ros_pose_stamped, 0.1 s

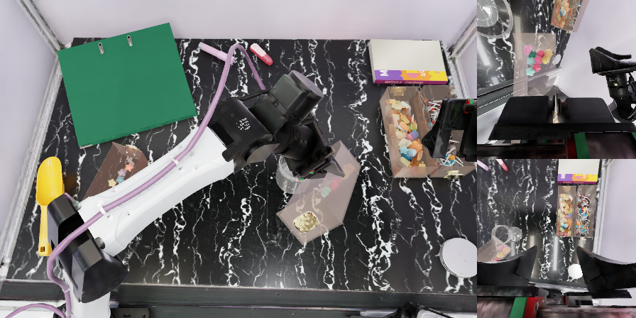R 334 -366 245, 71 9 -70, 6 -100 -7, 87. L 264 -149 254, 16 -68 -71, 26 -66 70, 2. Camera 7 1 850, 41 3 -91, 3 -100 -2
right_pose: {position: {x: 0.3342, y: -0.3656, z: 0.2451}, orientation: {x: -0.922, y: -0.015, z: -0.385, w: 0.045}}
right_gripper: {position: 0.0868}
left_pose: {position: {x: 0.2638, y: -0.1491, z: 0.2537}, orientation: {x: 0.912, y: 0.155, z: 0.024, w: 0.380}}
left_gripper: {position: 0.0020}

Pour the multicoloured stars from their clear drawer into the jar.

right_pose: {position: {x: 0.3344, y: -0.3653, z: 0.2453}, orientation: {x: -0.922, y: -0.016, z: -0.385, w: 0.045}}
left_pose: {position: {x: 0.2636, y: -0.1468, z: 0.2548}, orientation: {x: 0.912, y: 0.155, z: 0.026, w: 0.379}}
left_gripper: {position: 0.0000}
